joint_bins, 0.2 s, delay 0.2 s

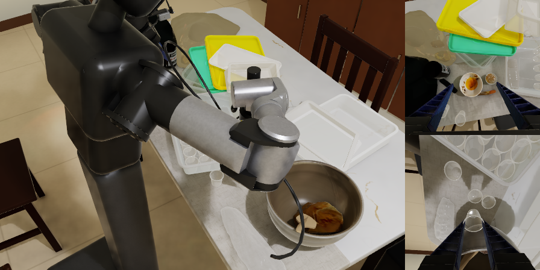R joints -43 -84 45 -131 -75 83 -128, 267 -297 109, 0 -1 -100, 99 14 0, 40. L joints -3 37 26 -138 54 101 87, 344 315 176, 54 -17 -82, -27 -96 1, 103. Camera -289 -807 978, 42 58 -70, 81 -59 -1

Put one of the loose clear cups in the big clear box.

113 152 133 135 130 144 153 93 128 128 128 128 128 128 128 255
